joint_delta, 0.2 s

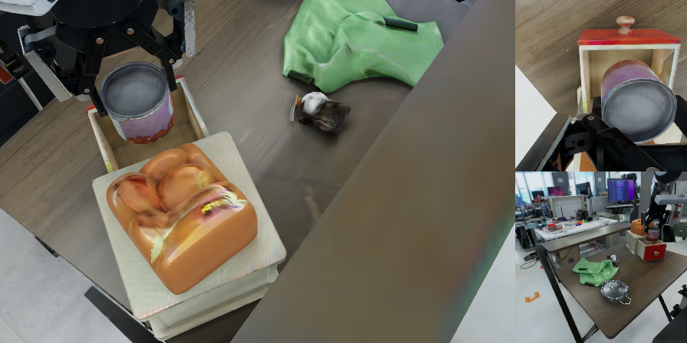R joints -8 34 1 -111 -3 150 18, 642 -84 156, 9 -4 -99, 40 92 0, 67. Camera 923 -218 562, -30 33 -89, 74 68 0

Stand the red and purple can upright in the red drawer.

R501536498514499522502459
